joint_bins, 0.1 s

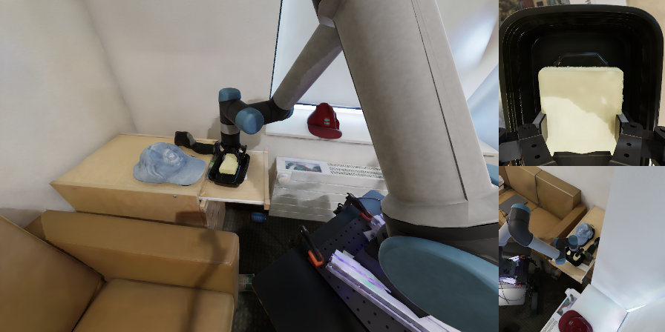R joints -181 -47 104 -147 -90 43, 607 126 23, 0 0 -100, -70 -72 0, 54. Camera 73 411 500, 62 -45 -64, -55 -83 5

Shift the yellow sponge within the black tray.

128 131 128 126 128 128 44
